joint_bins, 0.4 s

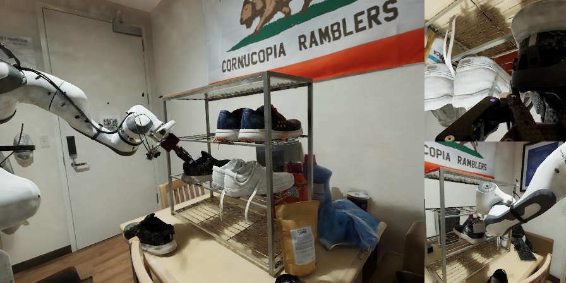R joints -84 -31 90 -125 -10 153 58, 645 47 317, 52 -47 -72, 62 78 -6, 19. Camera 110 -657 514, 67 73 -12, 73 -68 -6

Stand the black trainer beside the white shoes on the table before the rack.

128 129 127 128 128 128 127 0
